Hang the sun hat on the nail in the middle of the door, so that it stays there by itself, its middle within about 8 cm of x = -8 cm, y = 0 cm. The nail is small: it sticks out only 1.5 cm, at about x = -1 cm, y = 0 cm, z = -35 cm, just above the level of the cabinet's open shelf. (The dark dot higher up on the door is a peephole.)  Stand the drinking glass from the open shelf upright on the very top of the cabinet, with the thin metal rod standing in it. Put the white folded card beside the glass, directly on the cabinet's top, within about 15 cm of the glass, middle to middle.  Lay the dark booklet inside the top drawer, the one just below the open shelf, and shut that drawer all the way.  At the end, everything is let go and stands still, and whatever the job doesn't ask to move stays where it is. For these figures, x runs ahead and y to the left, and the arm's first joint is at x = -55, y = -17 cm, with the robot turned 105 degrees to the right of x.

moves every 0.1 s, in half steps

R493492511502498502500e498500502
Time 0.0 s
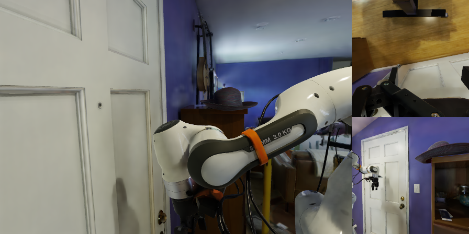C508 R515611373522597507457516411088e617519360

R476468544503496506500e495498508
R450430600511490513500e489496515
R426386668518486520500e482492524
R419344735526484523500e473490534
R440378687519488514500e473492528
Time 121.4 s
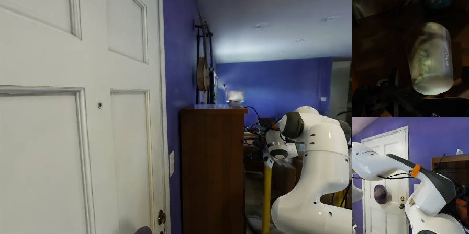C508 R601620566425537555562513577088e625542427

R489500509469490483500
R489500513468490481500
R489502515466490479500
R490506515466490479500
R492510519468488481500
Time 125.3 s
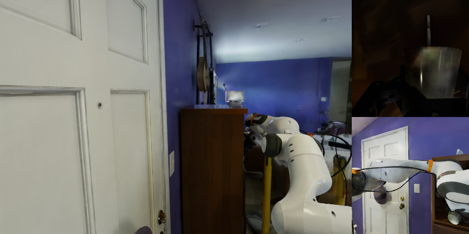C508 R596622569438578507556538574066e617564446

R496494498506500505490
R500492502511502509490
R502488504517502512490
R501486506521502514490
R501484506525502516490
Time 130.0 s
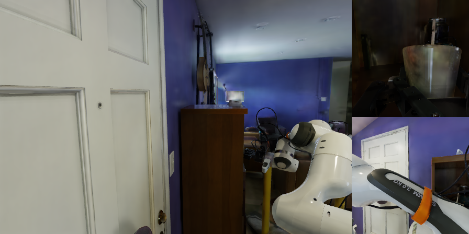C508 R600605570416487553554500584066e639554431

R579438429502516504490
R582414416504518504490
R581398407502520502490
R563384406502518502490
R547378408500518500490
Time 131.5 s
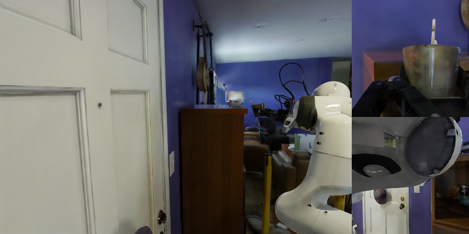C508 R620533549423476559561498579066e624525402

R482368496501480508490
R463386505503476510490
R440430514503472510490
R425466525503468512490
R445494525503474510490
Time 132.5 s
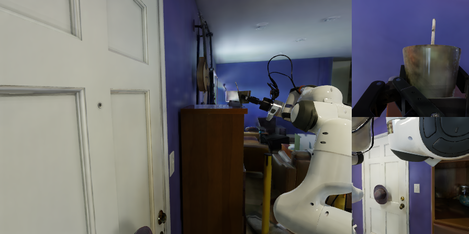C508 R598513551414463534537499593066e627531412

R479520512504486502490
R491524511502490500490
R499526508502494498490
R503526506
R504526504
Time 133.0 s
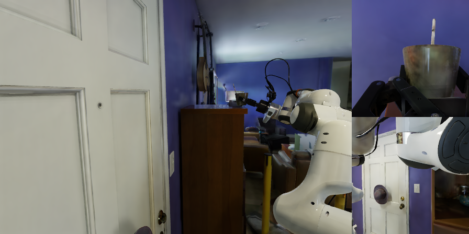C508 R595515553413461531533499594066e629534416

R502528502
R502530502
R502528502
R502526502
R500522500
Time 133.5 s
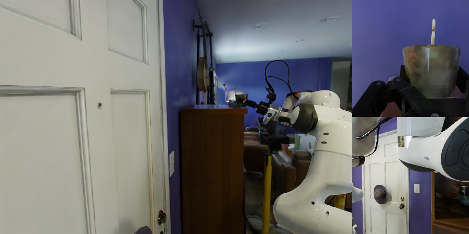C508 R596517553413461530533499594066e629535416

R500518500
R500518498
R500516498
R502514500
R502512500
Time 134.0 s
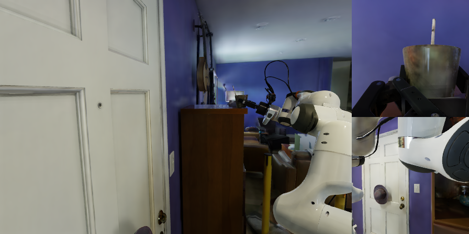C508 R595518553412462530533498594066e629535417

R504512500
R504512500
R504512500
R504512500
R502510500
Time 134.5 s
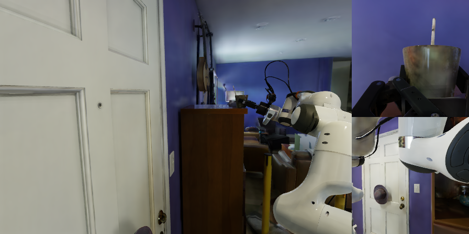C508 R595518553412462529532497595066e630535417

R502510502
R502510502
R502510502
R502510502
R502506502
R502502502
R502502502498500500514
R502502502498500500506
R502502502498500500522
R504494502498500502515
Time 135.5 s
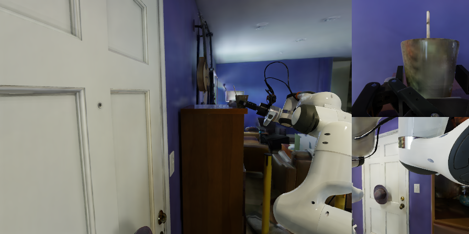C508 R596521553411463529532498595079e631536417

R502486500500500504513
R498480498
R521480490496502496500
R542482484493506489500
R562486478488508481500
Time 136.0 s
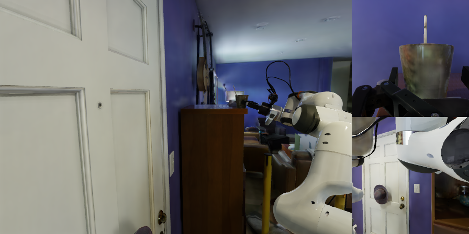C508 R598519553412464530533498595088e631536417

R571492471484508474500
R565492470483510472500
R555492471483512472500
R539490472481520472500
R531488471479528470500
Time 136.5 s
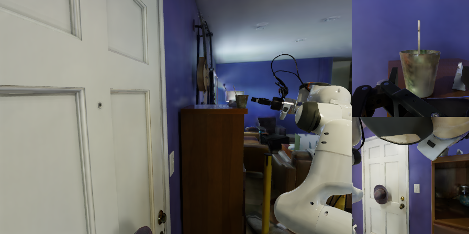C508 R612517548410481539539500592088e630531410

R525488472475534467500
R523494472475540465500
R514502477478534474500
R514508479480532476500
R516514483482528480500
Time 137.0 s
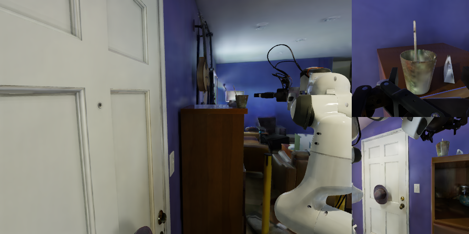C508 R616512544416500554554500584088e621524401

R519516486484528482500
R519512488485524485500
R517510488485524487500
R517508488485522487500
R517508488487524487500
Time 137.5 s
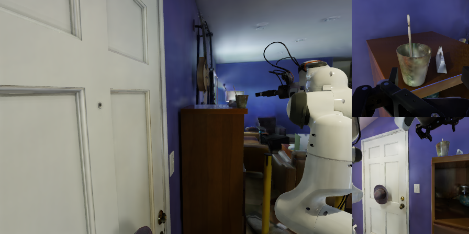C508 R619512542422511562562500578088e615521396

R515508487489520487500
R511510491491516491500
R507512493492512495500
R506514497494510497500
R506514499494510499500
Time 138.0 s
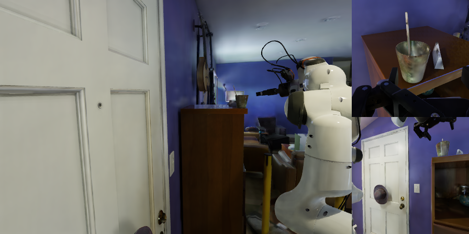C508 R619511541426516565566499575088e612519394

R506514501496508500500
R506512501496508500500
R504508498496506498500
R500504498
hold
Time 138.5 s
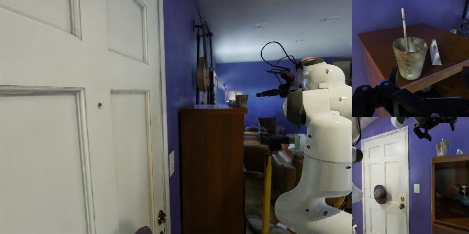C508 R620513541428517567568500573088e611519393

hold
hold
hold
hold
hold
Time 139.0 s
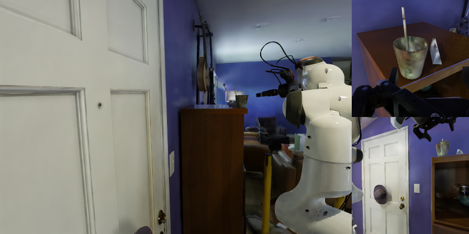C508 R620513541428518568569500573088e610519392

hold
hold
hold
hold
hold
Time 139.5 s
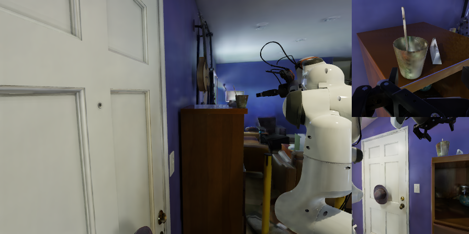C508 R620513541428518568569500573088e610519392

hold
hold
hold
hold
hold
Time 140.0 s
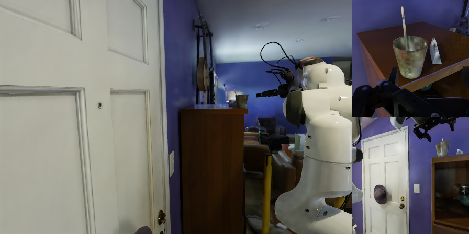C508 R620513541428518568569501573088e610519393

done
